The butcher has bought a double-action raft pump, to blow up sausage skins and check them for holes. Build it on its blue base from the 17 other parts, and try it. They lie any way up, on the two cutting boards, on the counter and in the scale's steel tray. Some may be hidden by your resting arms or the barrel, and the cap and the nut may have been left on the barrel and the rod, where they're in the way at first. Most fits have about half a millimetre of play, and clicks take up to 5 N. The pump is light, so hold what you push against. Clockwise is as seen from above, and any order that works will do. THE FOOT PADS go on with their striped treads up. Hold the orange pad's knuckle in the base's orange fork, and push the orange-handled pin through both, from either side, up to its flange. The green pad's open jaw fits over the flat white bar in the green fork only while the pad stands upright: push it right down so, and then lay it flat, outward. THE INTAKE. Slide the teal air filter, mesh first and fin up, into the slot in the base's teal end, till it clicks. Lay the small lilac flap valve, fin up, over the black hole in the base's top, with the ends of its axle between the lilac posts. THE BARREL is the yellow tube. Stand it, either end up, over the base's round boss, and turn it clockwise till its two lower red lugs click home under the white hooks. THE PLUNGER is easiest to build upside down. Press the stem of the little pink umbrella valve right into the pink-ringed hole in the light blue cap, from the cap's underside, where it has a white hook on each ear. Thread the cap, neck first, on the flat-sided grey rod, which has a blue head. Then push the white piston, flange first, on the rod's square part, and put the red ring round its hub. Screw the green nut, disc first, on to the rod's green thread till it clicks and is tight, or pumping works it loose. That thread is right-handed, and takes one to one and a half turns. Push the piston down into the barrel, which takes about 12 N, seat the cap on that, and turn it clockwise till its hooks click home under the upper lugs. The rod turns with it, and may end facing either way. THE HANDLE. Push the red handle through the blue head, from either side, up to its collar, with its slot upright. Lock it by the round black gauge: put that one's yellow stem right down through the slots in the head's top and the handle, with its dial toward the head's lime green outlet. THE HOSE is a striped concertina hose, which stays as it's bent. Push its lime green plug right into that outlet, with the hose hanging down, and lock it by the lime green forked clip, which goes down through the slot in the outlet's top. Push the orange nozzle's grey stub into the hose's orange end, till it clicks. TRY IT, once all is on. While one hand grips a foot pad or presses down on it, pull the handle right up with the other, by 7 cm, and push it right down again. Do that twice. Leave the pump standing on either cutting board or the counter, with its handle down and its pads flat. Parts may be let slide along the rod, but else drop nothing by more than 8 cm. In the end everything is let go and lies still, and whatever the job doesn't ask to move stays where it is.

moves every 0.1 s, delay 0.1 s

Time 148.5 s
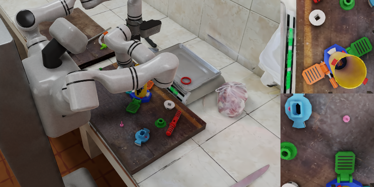C542 R493708488511597523409501540058e520636432 L497691520500600499420500440061e450622538

R496523499 L503510494
R498531500 L501514500
R496533498 L500516500
R496528499 L502509496
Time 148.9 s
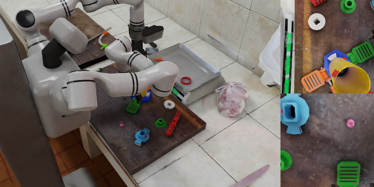C542 R493719488511597523408501540058e520644431 L499696518500600499420500440061e451624536

R497524500 L504503494
R498521500 L505500494
R498513501 L503500496
R499510502 L503500496
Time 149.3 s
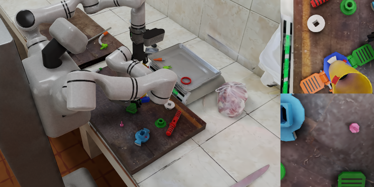C542 R492728488511597523408500540058e519650429 L500697516500600499420499440061e452625534

R499510503 L504500495
R499511501 L505500495
R499509501 L504500495
R499506501 L503500497
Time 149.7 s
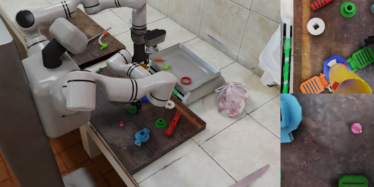C542 R493732488511597523408500540058e518652429 L501697514500600499420499440061e453625532

R499505502 L503501497
R499507502 L503501497
R499508502 L503500496
R499506501 L503500497
